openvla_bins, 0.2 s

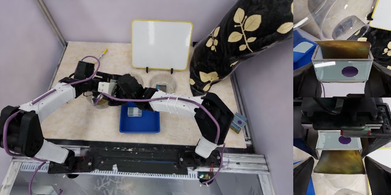R -136 -44 819, -68 -22 70, 17 -97 -15, 86. L -150 -51 847, 52 -3 85, 17 -97 -14, 74. Camera 864, 0 -49 -87

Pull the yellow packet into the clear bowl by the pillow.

127 128 127 129 127 128 247 128 128 128 127 128 127 98
